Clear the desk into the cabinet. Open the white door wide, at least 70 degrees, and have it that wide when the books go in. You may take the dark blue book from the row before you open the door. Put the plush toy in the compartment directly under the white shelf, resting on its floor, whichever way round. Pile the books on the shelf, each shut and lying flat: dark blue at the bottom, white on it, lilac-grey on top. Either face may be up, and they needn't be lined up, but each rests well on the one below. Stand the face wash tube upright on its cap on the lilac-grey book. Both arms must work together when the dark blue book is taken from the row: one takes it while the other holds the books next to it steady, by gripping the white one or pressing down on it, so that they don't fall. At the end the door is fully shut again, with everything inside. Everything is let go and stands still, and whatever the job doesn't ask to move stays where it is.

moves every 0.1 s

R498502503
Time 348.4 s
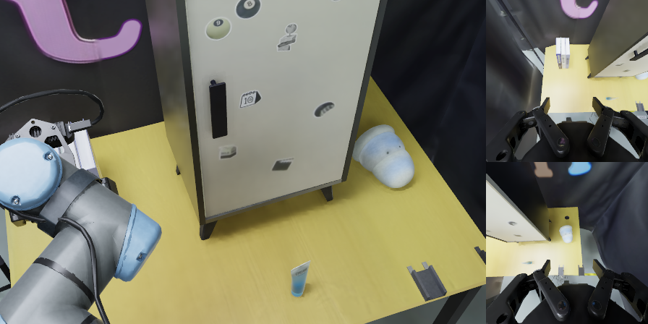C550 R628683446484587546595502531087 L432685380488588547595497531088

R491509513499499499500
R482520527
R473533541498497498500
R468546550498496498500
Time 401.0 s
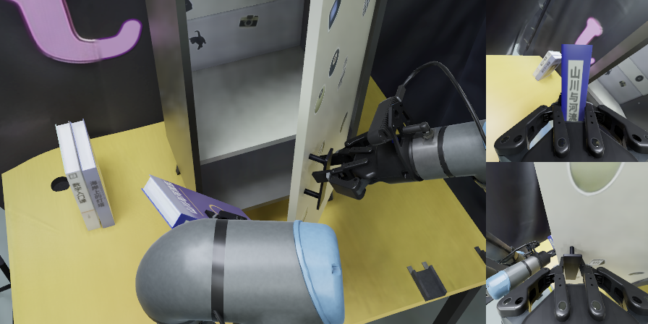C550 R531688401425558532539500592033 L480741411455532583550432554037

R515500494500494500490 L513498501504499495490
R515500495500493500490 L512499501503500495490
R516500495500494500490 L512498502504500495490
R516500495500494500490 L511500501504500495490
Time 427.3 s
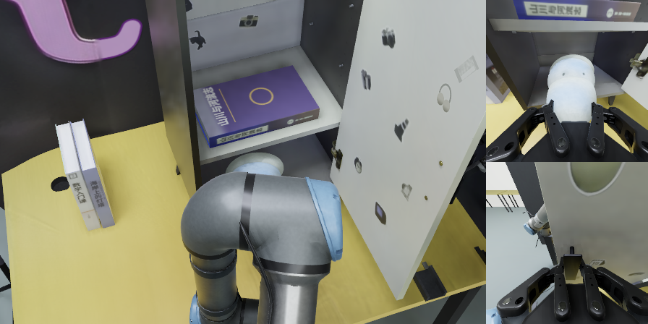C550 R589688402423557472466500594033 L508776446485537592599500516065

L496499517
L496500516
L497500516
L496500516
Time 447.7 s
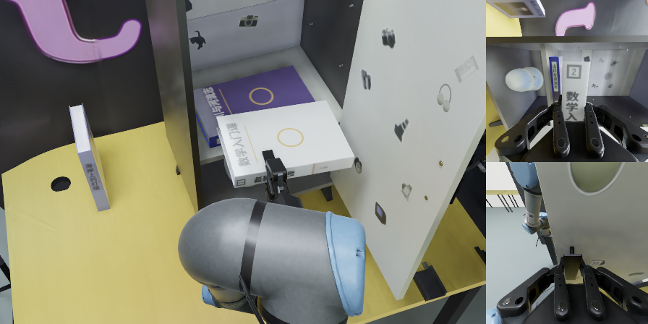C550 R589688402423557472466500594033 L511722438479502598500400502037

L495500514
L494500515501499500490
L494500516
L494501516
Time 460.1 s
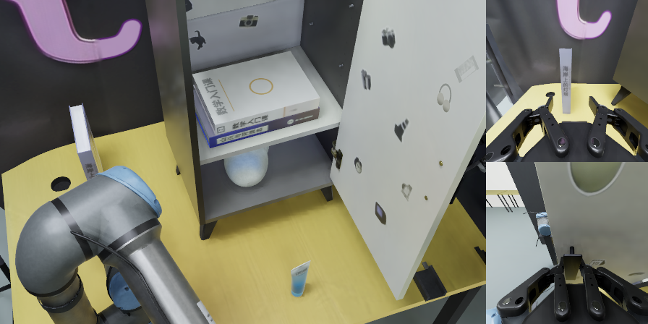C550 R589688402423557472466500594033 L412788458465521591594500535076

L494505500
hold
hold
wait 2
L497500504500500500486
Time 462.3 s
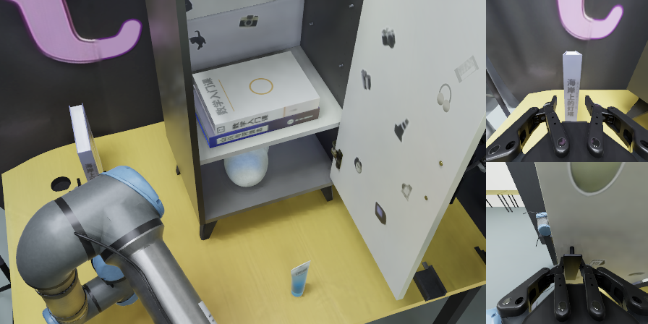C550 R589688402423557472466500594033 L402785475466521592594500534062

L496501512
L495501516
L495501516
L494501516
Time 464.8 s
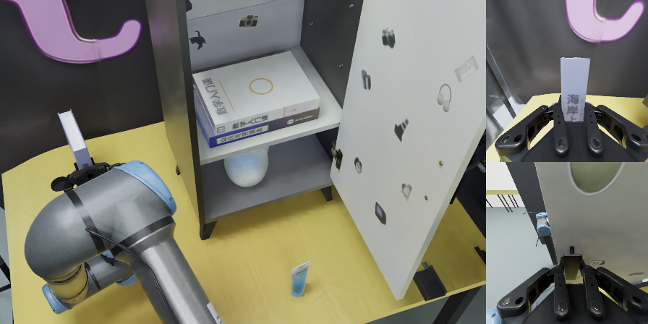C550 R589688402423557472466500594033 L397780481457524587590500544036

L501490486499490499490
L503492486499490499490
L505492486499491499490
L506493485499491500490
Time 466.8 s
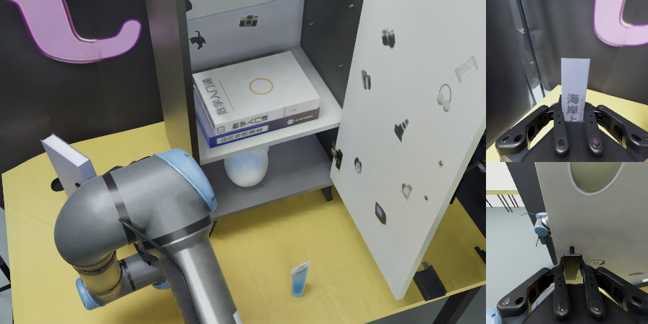C550 R589688402423557472466500594033 L403771460432530566570501572036

L500496501
L500496500
L500496501
L500496501
L500497500
L500497500
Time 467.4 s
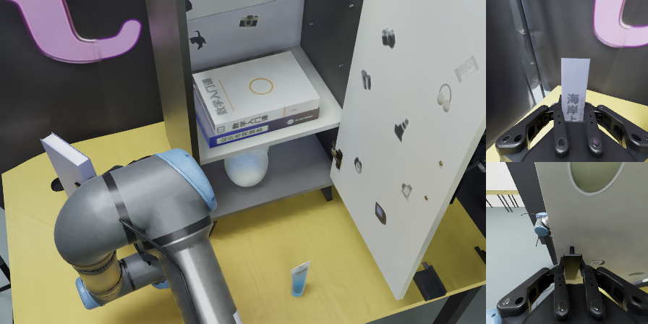C550 R589688402423557472466500594033 L403771460431529567570500572036

hold
hold
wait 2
L508495499
L531481495503500499490
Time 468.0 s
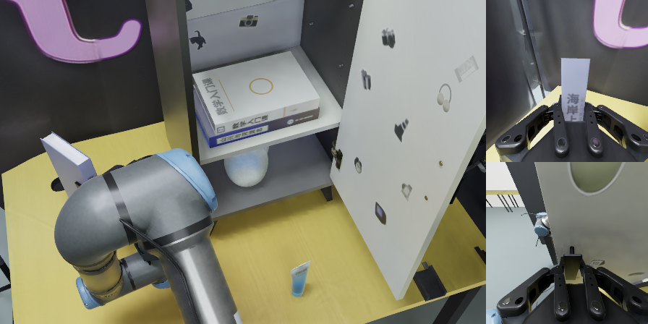C550 R589688402423557472466500594033 L405769460431529567570500572036

L564461487506500498490
L594442473509500497490
L612430455511500496490
L619425433514500495490
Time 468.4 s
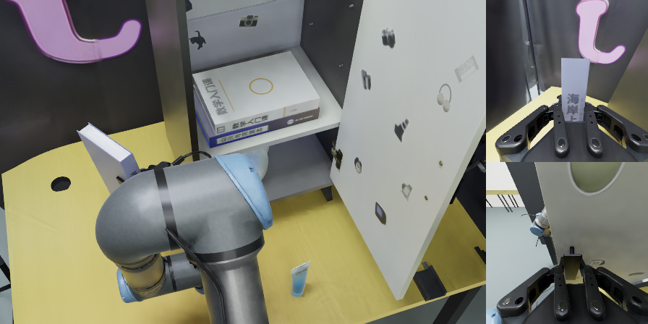C550 R589688402423557472466500594033 L438749447433525570569489571036

L577451451510500497490
L571453438511500497490
L568453420512500496490
L561458428511501496490
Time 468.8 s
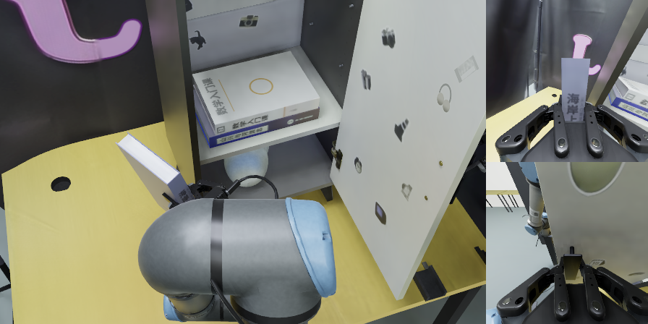C550 R589688402423557472466500594033 L465730421434518573569475568036

L544465426510501495490
L535470421510501494490
L539464398513502493490
L521476421510501495490
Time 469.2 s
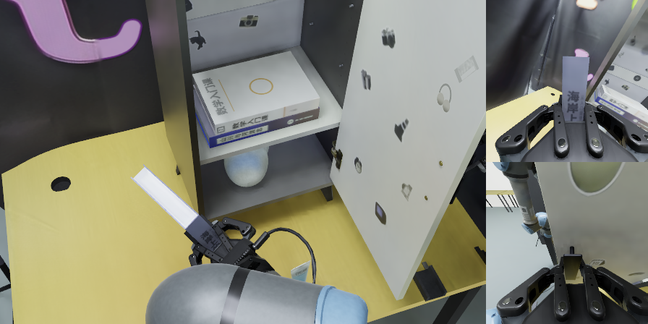C550 R589688402423557472466500594033 L477718391436513576567461563036

L509486450506501497490
L503495478503500498490
L500499495
hold
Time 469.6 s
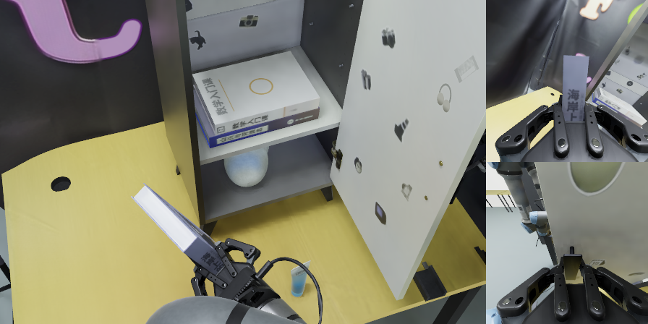C550 R589688402423557472466500594033 L479716382437511577566457561036

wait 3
L502501503501501499490
L507501510504502495490
L513501521508504490490
L520500532512506484490
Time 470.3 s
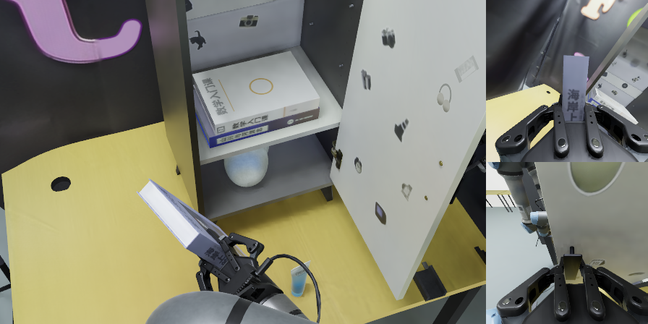C550 R589688402423557472466500594033 L482716386440511579564448556036

L526500540516509480490
L531499545518510475490
L533499548519511473490
L535498550518512470490
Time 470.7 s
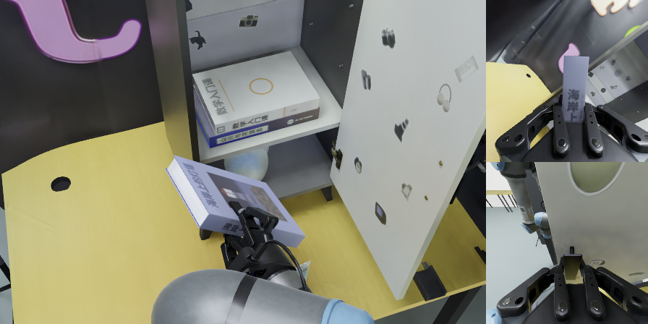C550 R589688402423557472466500594033 L493716402454510588549420534036

L536497549518512470490
L536496546516512470490
L534496541514512472490
L530496536512511474490
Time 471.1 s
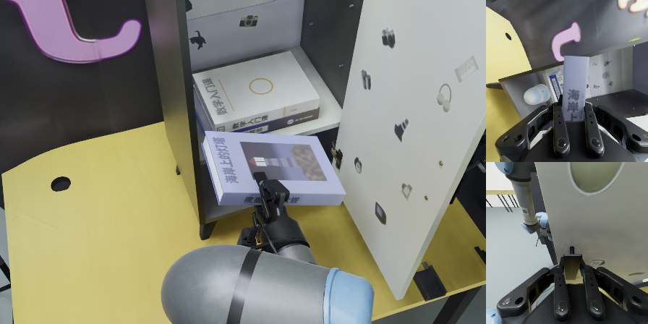C550 R589688402423557472466500594033 L507714418472507596519403512035

L526497529510509478490
L520498522507507484490
L512499513504505490490
L505499506502502495490
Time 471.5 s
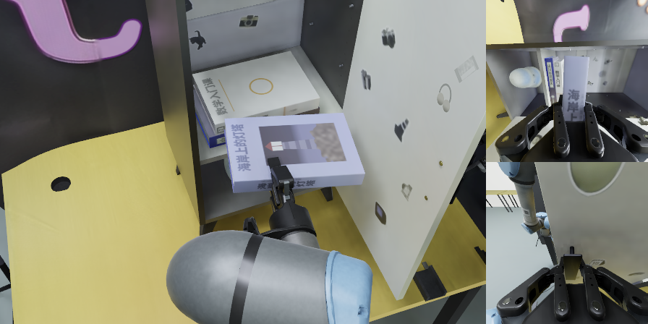C550 R589688402423557472466500594033 L513714425481504598500400504035

L501499502
hold
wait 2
L499500505
L497500511
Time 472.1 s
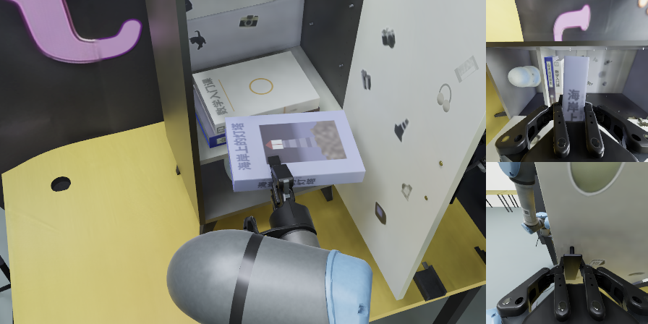C550 R589688402423557472466500594033 L513713427481504598499400503035

L495501516501499501490
L495501516
L495501514
L495500514
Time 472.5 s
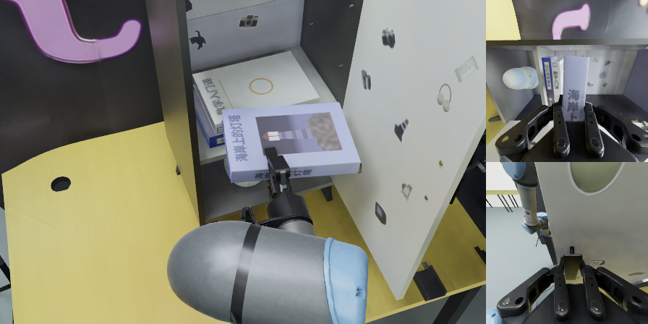C550 R589688402423557472466500594033 L512713432480502598500400502035

L495501515500499500490
L495501517
L494501516
L495501515501499500490
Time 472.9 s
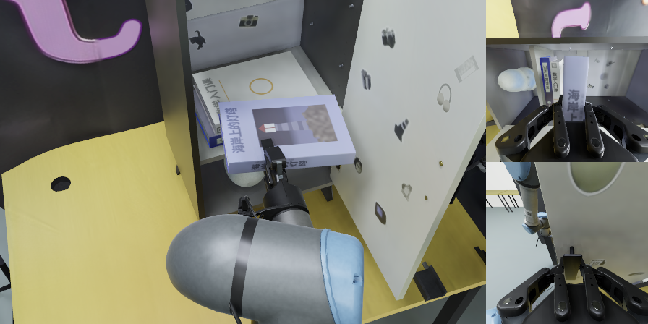C550 R589688402423557472466500594033 L510714438479502598499400502035

L495501514
L495501515
L494500516500499500490
L495500517500498501490
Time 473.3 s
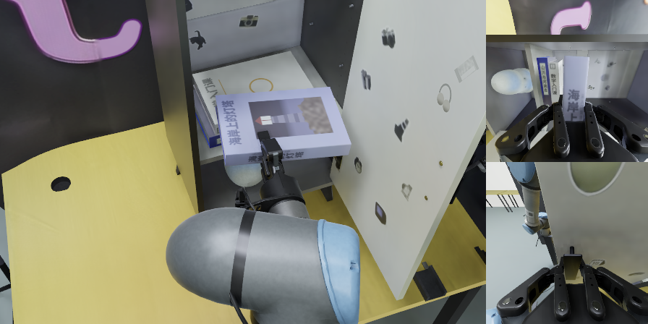C550 R589688402423557472466500594033 L509714443478501598499400501035

L496500515
L495501514
L495501514500499500490
L495501516
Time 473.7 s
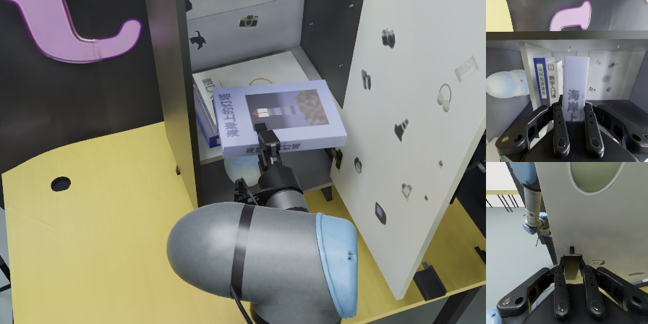C550 R589688402423557472466500594033 L507714449476501597500400501035

L495501516501498500490
L495501515
L495501515501498500490
L495501515500498500490
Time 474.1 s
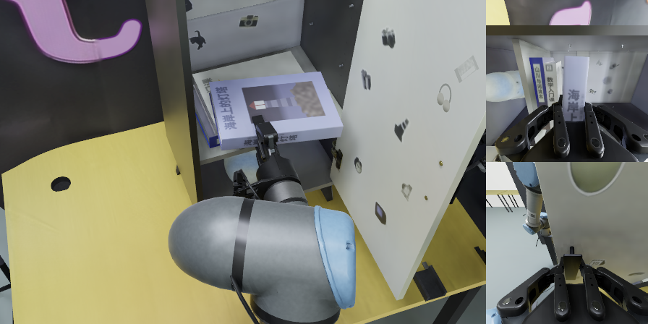C550 R589688402423557472466500594033 L506714454474500597500400500035

L495502516
L495501516500498500490
L496501515500498500490
L496503514
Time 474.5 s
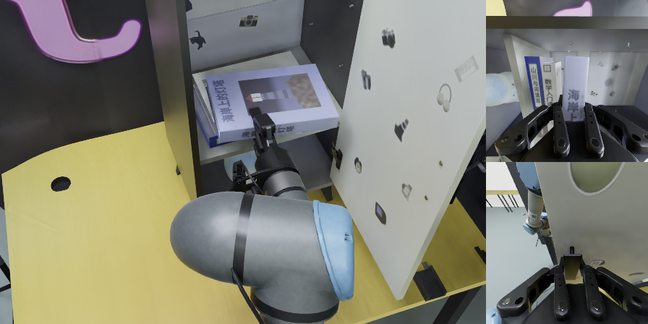C550 R589688402423557472466500594033 L505714460472500596500400500035

L496506514499498500490
L496508515500497500490
L496508515500497500490
L498505509
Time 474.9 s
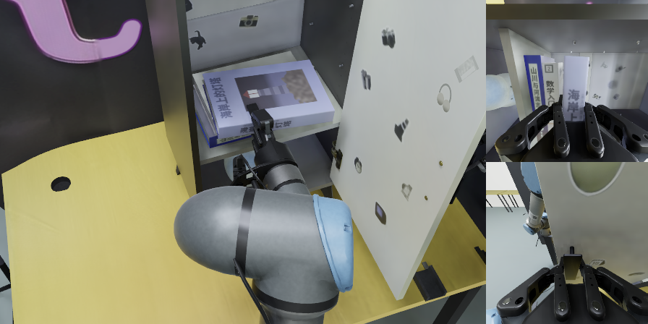C550 R589688402423557472466500594033 L503716465469500595500400500035

L499504504
L499505501
L500505500
L500506500
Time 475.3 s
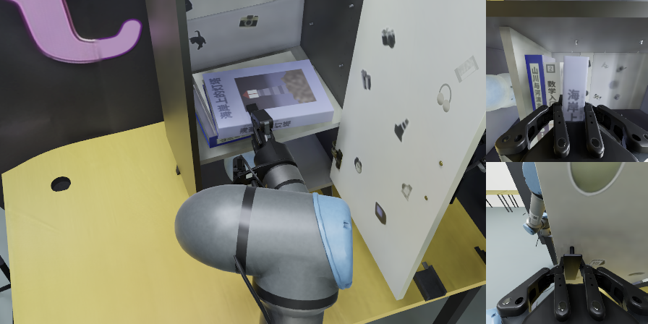C550 R589688402423557472466500594033 L503717465469500595500400500036

L500505500
L500505500
L500503500499500500518
L500503500499500500518
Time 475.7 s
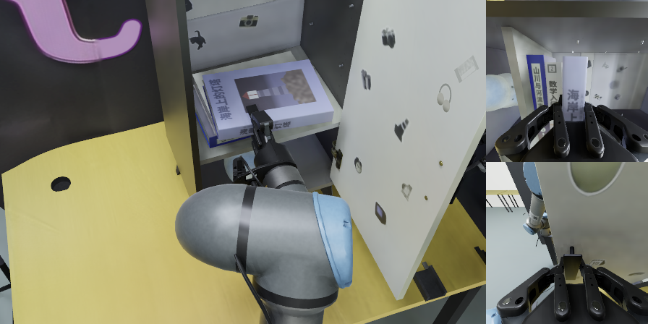C550 R589688402423557472466500594033 L503718465469500595500400500037

L500502500499500500518
L500501500500500500515
hold
hold
